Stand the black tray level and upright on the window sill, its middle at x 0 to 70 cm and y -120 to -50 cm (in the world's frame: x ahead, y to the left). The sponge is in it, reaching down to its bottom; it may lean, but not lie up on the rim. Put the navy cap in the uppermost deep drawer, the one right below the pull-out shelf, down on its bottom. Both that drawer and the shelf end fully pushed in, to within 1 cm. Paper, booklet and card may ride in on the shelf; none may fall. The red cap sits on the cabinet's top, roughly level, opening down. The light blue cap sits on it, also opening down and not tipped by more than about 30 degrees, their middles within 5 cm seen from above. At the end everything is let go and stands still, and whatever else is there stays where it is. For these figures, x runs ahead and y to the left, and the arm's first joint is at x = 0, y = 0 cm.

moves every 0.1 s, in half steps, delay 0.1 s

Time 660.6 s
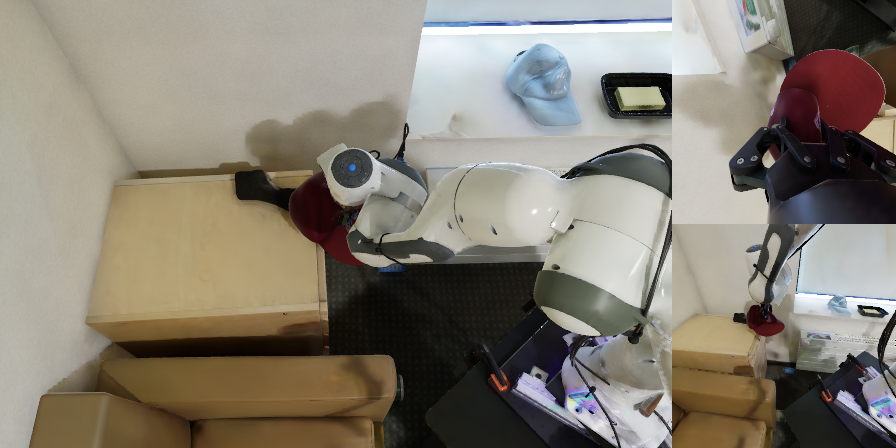C563 R508767396502594535474534410058e579639311

R420512477499472508490
R419512475499472508490
R413514472497470508490
R403514469497466508490
R419512475497472508490
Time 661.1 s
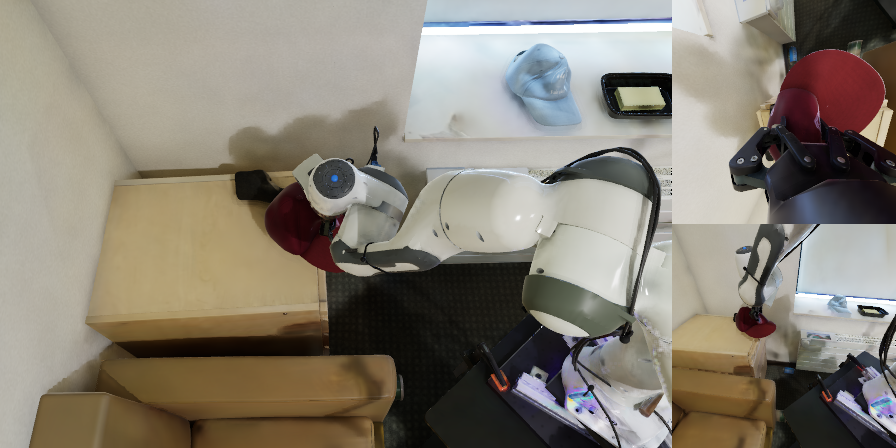C563 R494768391495594534489534406058e576643312

R415514474497472510490
R411514472497470510490
R400514466497466510490
R417512473499472510490
R413512470499472510490
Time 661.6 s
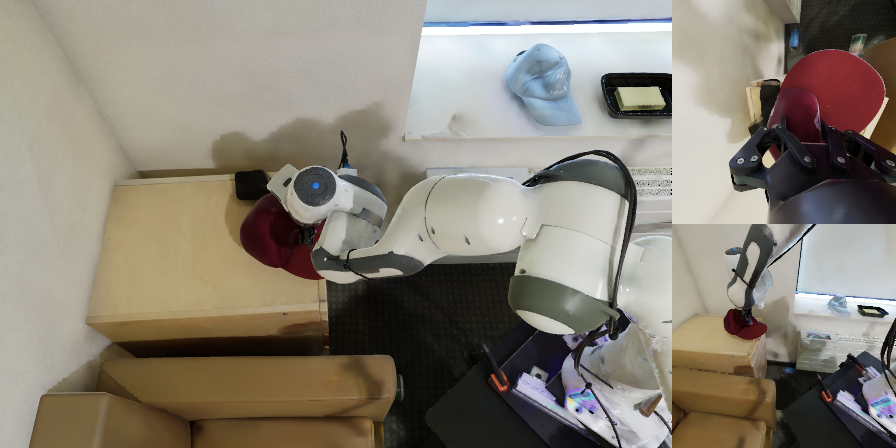C563 R480770386487594532503533406058e572647314

R409514470499470510490e482536526
R398514464497466510490e480542530
R415512473497470508490
R414516476499470508490
R413522474499470508490
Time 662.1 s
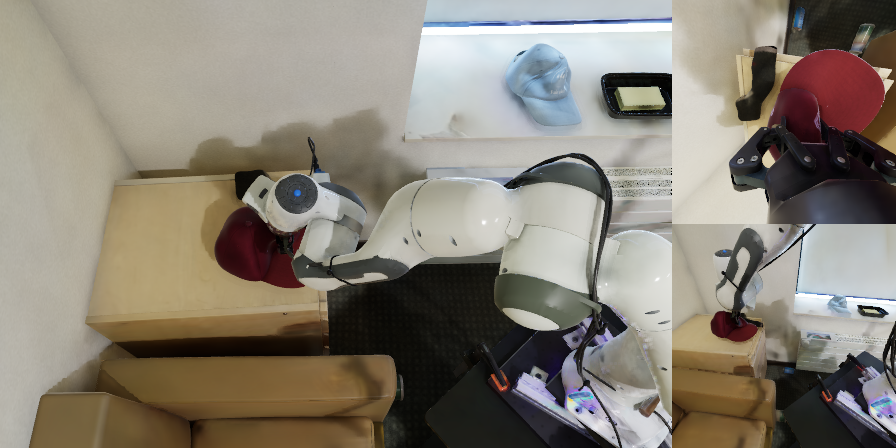C563 R465771381480594528516532407057e569653317

R413524472499470508490
R432542477499476506490
R453552486499482504490
R469556492499488504490
R477546493499490504490
